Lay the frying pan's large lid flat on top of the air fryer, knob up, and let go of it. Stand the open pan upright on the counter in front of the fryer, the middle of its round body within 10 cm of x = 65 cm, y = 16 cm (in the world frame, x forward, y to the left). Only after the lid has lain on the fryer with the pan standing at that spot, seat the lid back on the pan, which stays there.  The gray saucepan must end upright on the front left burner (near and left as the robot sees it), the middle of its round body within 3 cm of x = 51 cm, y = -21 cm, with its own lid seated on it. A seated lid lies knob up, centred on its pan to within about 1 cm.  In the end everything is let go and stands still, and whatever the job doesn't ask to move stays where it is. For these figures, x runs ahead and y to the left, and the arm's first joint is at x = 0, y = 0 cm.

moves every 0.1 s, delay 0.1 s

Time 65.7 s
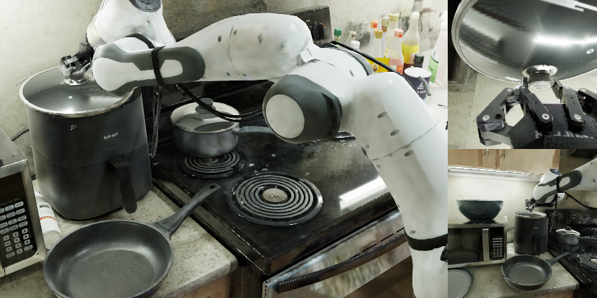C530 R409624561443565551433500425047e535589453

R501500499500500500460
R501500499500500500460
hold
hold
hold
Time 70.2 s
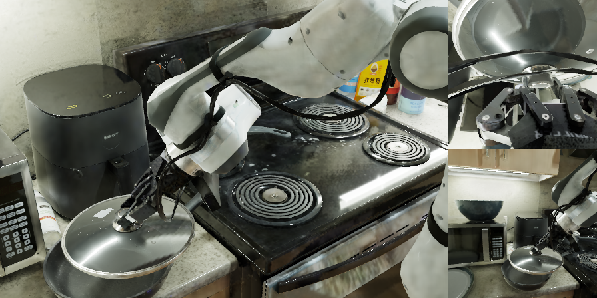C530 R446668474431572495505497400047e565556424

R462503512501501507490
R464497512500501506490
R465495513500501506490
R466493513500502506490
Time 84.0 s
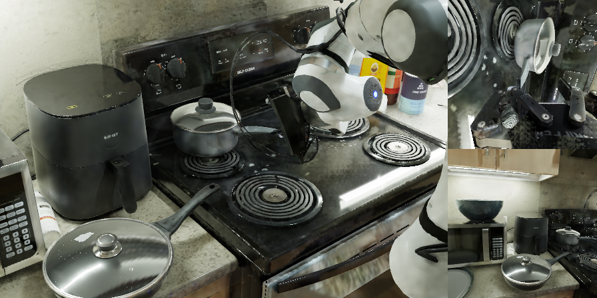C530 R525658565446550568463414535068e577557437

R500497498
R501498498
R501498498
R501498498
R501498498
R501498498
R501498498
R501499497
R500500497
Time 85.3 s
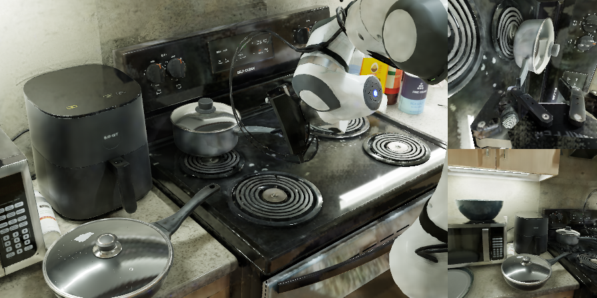C530 R525657565446550568463414535068e577557437

hold
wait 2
R496512504505500504488
R492525509509500508488
R490537515513500511491
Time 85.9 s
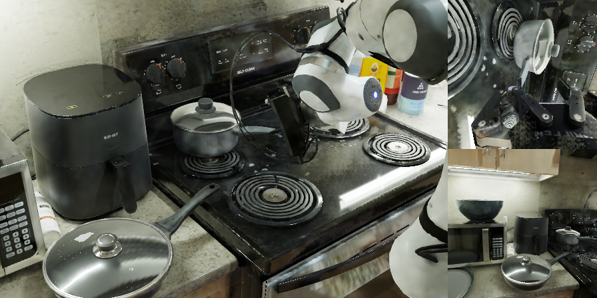C530 R523658564445547569466412532056e577558439

R491547521515500511500
R489545530513501508500
R486539535511501506500
R488526532507502503500
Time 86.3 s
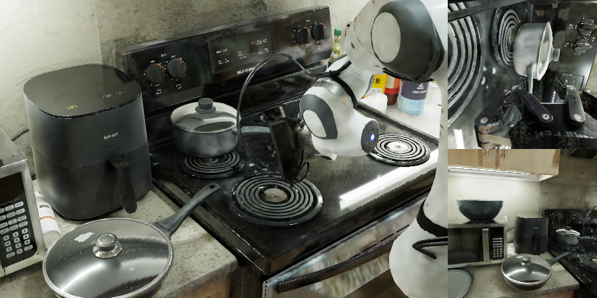C530 R519670567439533573475406522056e576562447

R486517534505502501500
R486511533504502500500
R485508531504502500500
R484510528503501500500
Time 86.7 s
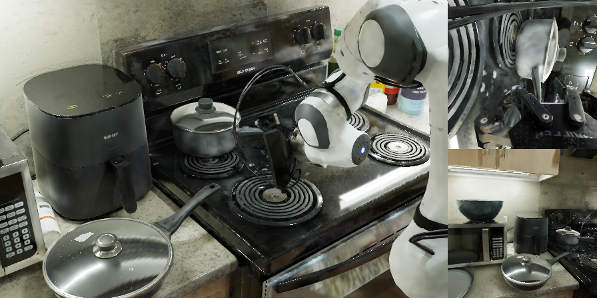C530 R516673574439529574477405519056e573566454

R488511523
R490511521
R491511519
R491510518
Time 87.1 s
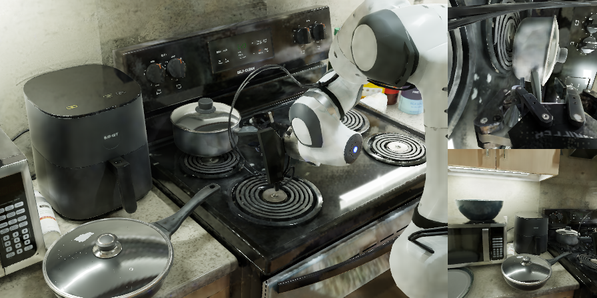C530 R513674577439528574478404518056e572569457

R491510517
R491511517
R492511517
R494510515500502498500
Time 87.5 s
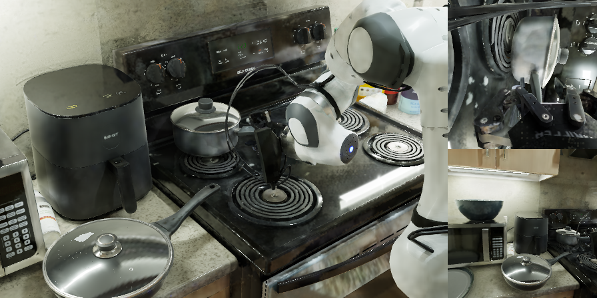C530 R511674580438528574478404518056e571570458

R496510513500502498500
R498509511500503498500
R498509509500503498500
R499509508500502498500
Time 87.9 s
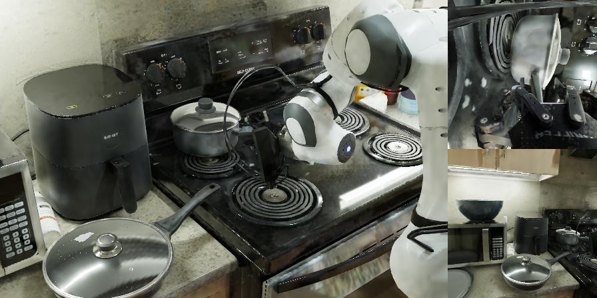C530 R511675581438527574479404518056e571571459

R499509508500502498500
R499508508
R500506506
R500503504
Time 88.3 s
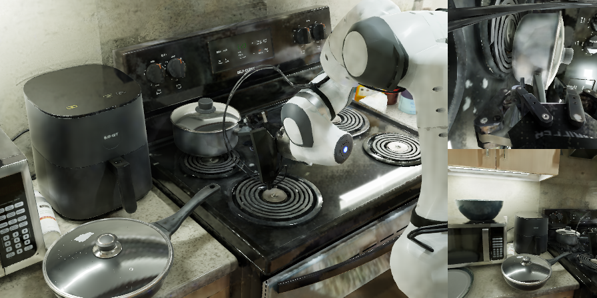C530 R510677582440528575478404518056e570572460

R501501502
hold
R501498499
R501498498
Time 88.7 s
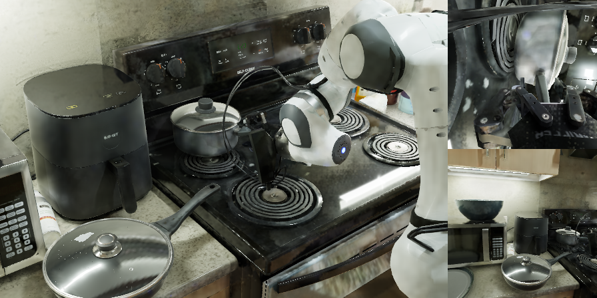C530 R510677583440529575477404518056e569573461

R500498498
R500498498
R500498498
R500498498
R500498498
R500498498
R501498498500500500460
R501498498500500500460
R501498498500500500460
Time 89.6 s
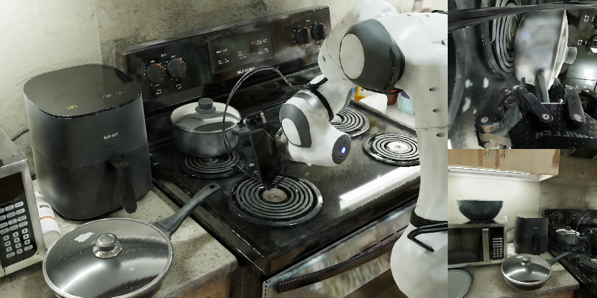C530 R510677583440529575477404518043e569573461

R501499498500500500460
R501500498500500500467
R500500498500500500477
R500501499500500500484
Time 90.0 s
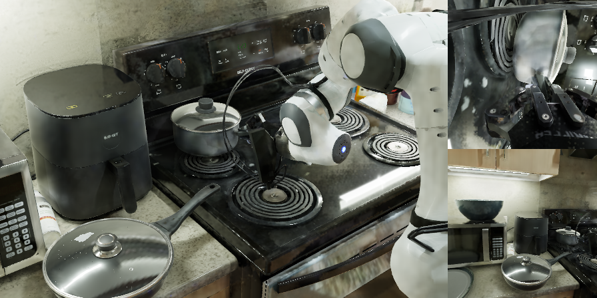C530 R510677583440529575477404518016e569573461

R500501499500500500484
R500501499500500500484
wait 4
R503495496501499501490
R506490494
R511482490502497502490
R514474487503496503490
R517465486504495505490
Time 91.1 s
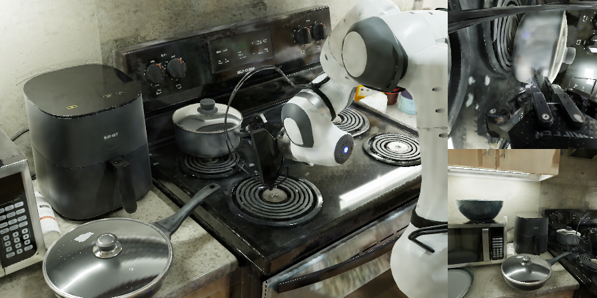C530 R513676581440530575476405518016e570571459

R518457486505494507490
R512459491505495508490
R505460498505496508490
R498462503505497508490
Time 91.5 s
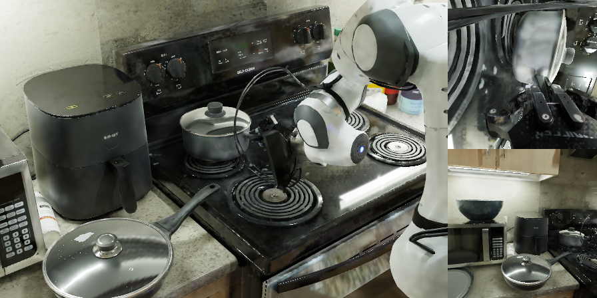C530 R518675576439530573474405518017e573568456

R494463507505497508490
R493464509505497509490
R492464510505497509490
R494468509504498508490
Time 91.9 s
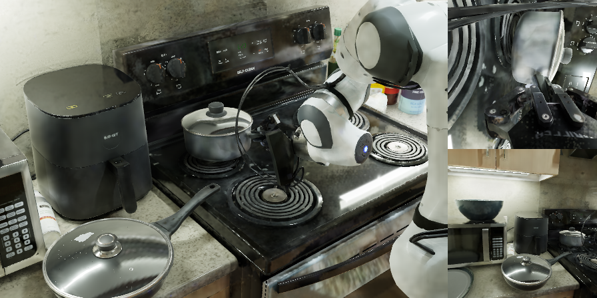C530 R518672575437528572476404516018e574566454

R496474508503499506490
R498483505502500503490
R498493503
R498500501
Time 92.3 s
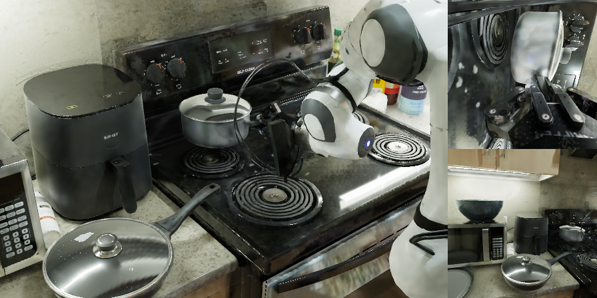C530 R517664577435523573481403513018e575565452

R499505501
R500506501
R501506501
R501505502
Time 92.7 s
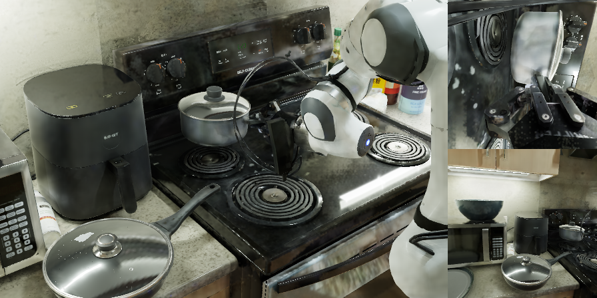C530 R517664576435523573481403513018e575565452

R500504502
R500503502
R499501502
R499500502
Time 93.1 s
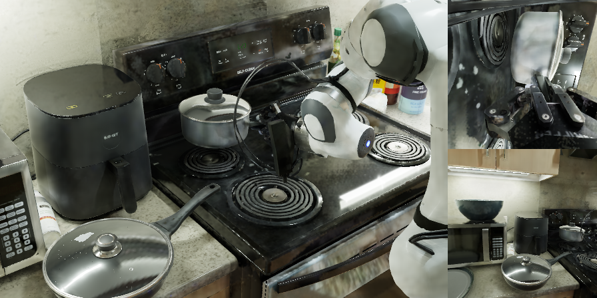C530 R517666576435523572480403514018e575565452

R499499503
R499499503
R509499493501497500490
R519499483501493500490
R529499473500490500490
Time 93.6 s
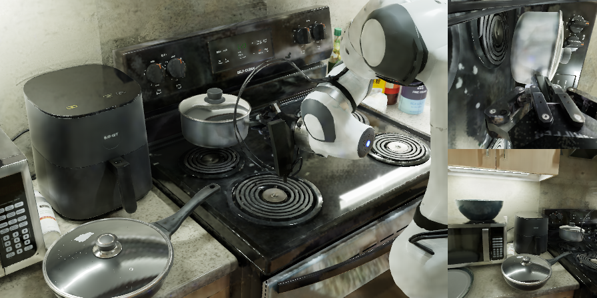C530 R518666576434523571479403512018e576565452

R537497464500488501490
R540494458499488502490
R539490454499487502490
R537488452499487502490
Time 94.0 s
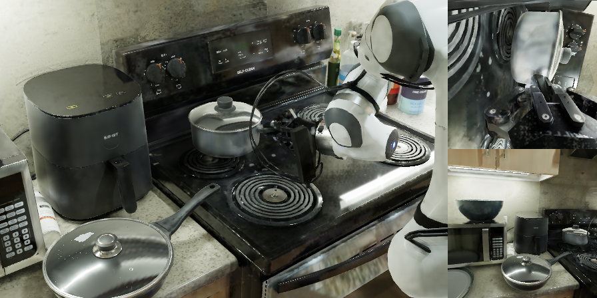C530 R528668569426524563477403509018e580563451

R535487451499487503490
R535487451499487503490
R535487451499487503490
R535487452498487503490
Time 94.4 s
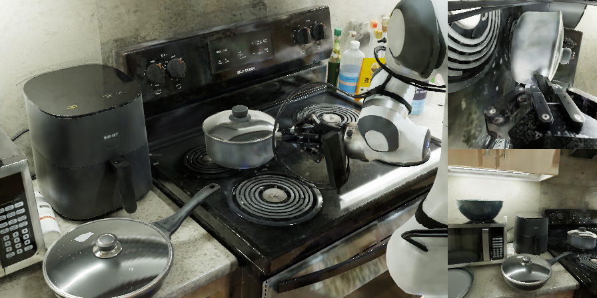C530 R539667558418524552475403505018e585561447

R535487453498488503490
R535487454498488503490
R535487455498488504490
R533493456498488504490
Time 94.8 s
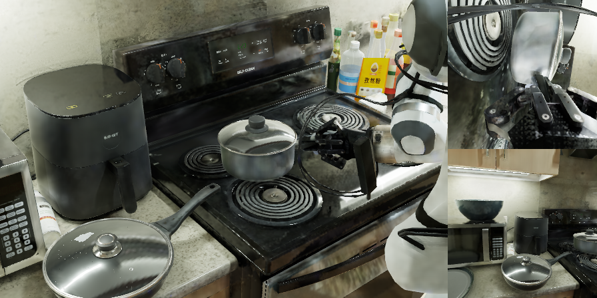C530 R548667549413525542474404503018e589560445

R529498459498489504490
R521499467498493504490
R512506475498495503490
R505511481499497503490
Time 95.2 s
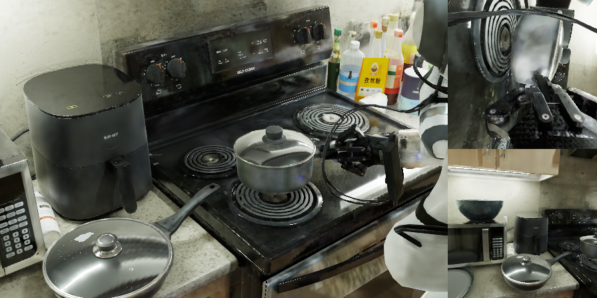C530 R558668539409525533474403501018e593559444

R502514484499497503490
R502515485499497504490
R503512487499497504490
R503508490500498503490
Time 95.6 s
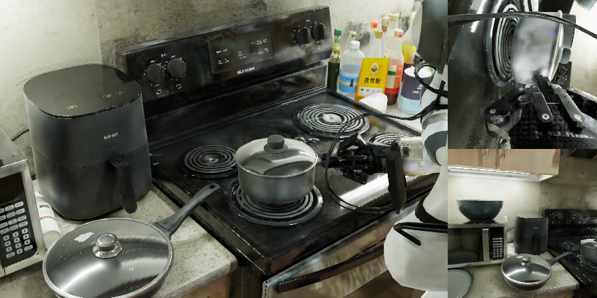C530 R557673536408525531474403501018e593561447

R503506492500499503490
R502504494500499503490
R502504494500499503490
R502507495500499503490
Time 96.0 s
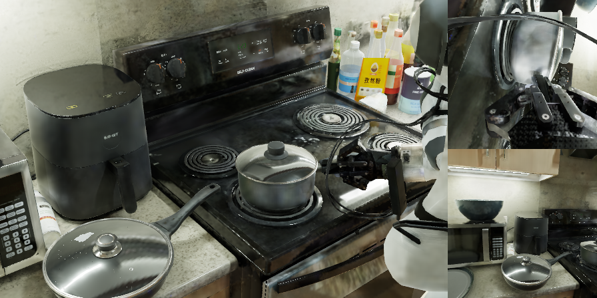C530 R557675536408525530474403501018e594562449

R502507495
R502506495
R502505495
R502505495
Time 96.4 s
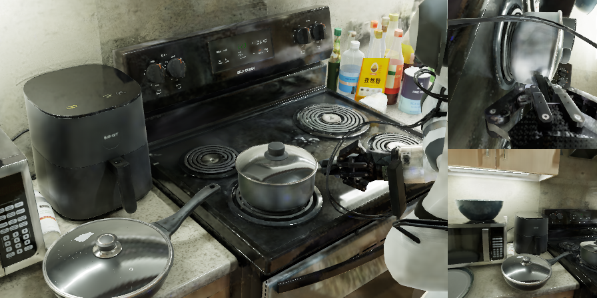C530 R557675536407524530475403500018e594562450

R502505495
R502505495
R502504495
R502503496
R501502497
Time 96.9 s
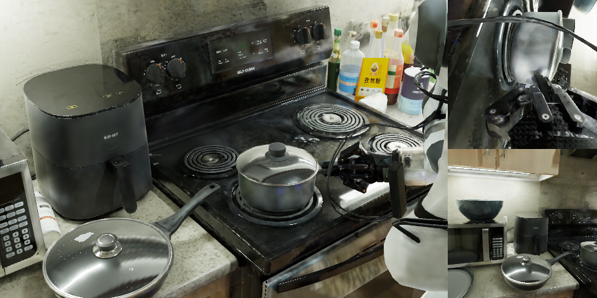C530 R558676535407522529477403500018e594563451

R500502498
R500501498
hold
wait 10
R499500500499500499540
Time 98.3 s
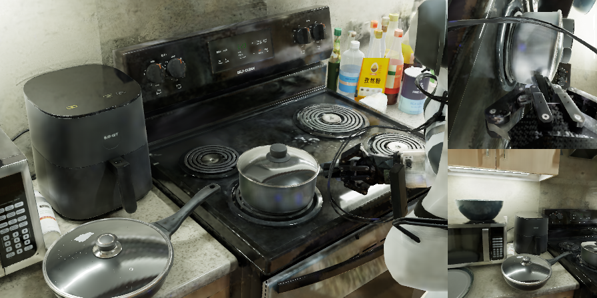C530 R558676534407522529477403501018e594563451

R499500500499500499540
R499500500499500499539
R500500500499500499530
R501504500499501499521
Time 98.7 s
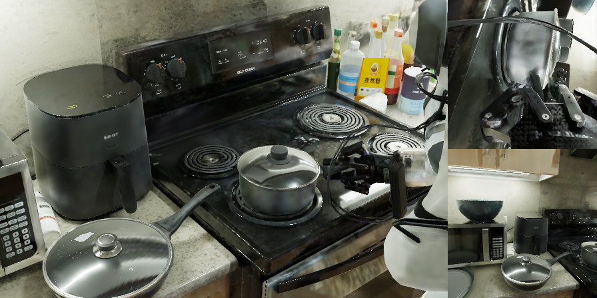C530 R558675534407521529478403500046e594563450

R502507500499501499511
R502509500
R502508501
R502507502
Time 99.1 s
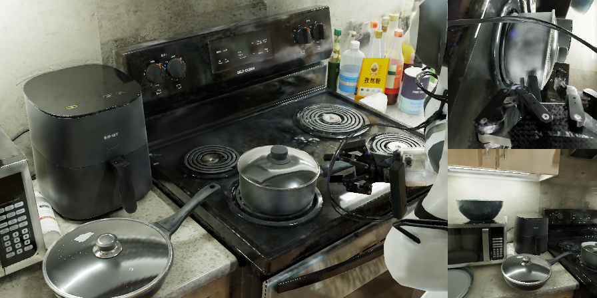C530 R558675534407521529478402501057e594562450

R501506503
R501505503
R500504502
R500503503
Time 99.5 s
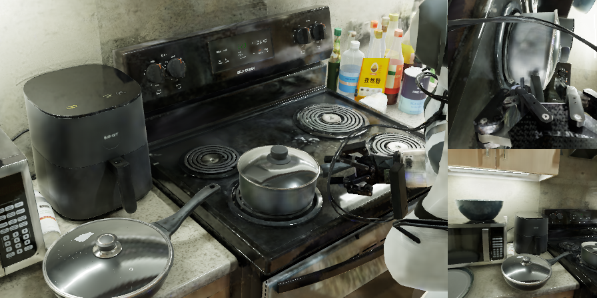C530 R558676534407522530477403502057e594562450

R500501503
R512497499
R524493495
R537490490
